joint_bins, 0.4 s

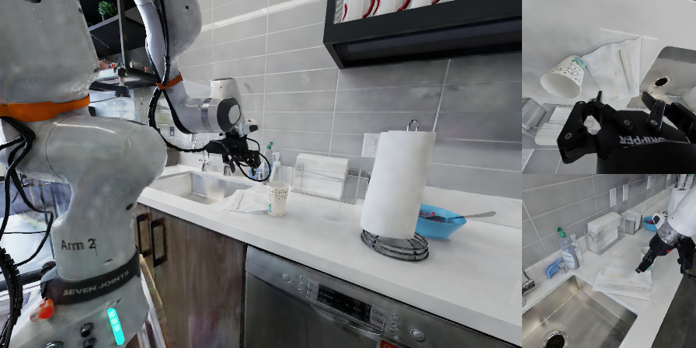R joints 42 -17 -20 -156 -13 166 5, 453 207 137, 38 19 -90, -45 89 0, 88. Camera 11 -430 313, 62 75 -22, 78 -63 5

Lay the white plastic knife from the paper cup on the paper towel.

done
